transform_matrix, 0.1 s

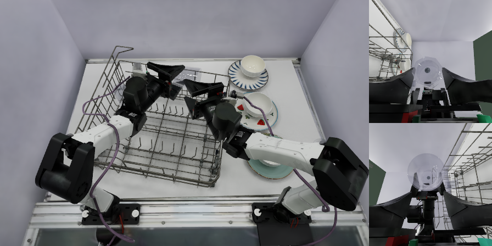R 348 25 278, 94 34 -2, -1 -1 -100, 88. L 416 55 277, 83 -56 -2, 2 0 100, 73. Camera -111 44 856, 50 0 -87, -1 -100 0
right matrix: 0.339 -0.012 0.941 0.348 -0.941 -0.013 0.339 0.025 0.008 -1.000 -0.016 0.278; gripper: 0.088
left matrix: 0.564 0.017 0.825 0.416 0.825 -0.004 -0.564 0.055 -0.006 1.000 -0.017 0.277; gripper: 0.073

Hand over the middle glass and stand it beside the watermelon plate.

right matrix: 0.346 -0.021 0.938 0.356 -0.938 -0.021 0.346 0.024 0.012 -1.000 -0.027 0.276
left matrix: 0.558 0.019 0.830 0.417 0.830 -0.010 -0.557 0.057 -0.003 1.000 -0.021 0.277; gripper: 0.048
